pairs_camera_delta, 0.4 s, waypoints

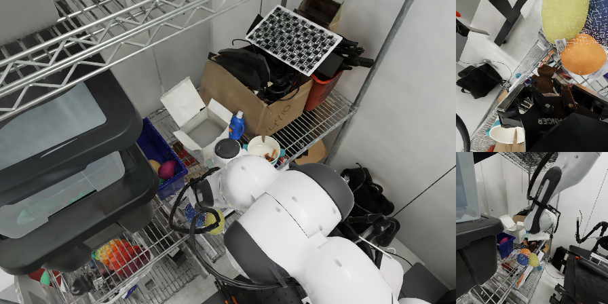R -1 135 1183, 0 42 91, -98 -17 8, 53. Camera 1098, 1 -53 -85

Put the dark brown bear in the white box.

position x=+0 y=+0 z=+1 rotation rx=+0.0 ry=+0.3 rz=+0.3 grip=-43
